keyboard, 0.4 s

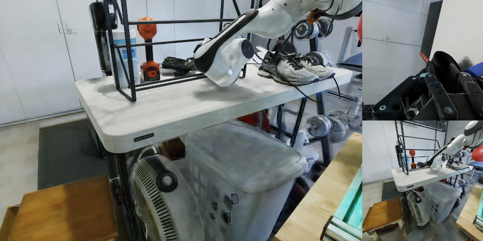R 64 193 1062, -49 26 83, 32 94 -11, 28. Camera 255, -1 44 90, 100 1 0

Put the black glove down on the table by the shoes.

> a10 s4 q3
